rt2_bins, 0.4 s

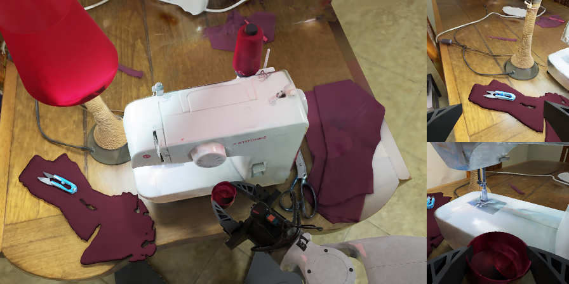R 290 -57 118, 78 55 -31, 58 -82 1, 51. L 259 412 274, 75 -33 -57, -39 -92 1, 90. Camera 106 3 796, 42 -8 -91, -18 -98 0

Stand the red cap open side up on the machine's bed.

0 161 155 125 131 124 103 152 128 128 128 128 128 128 0
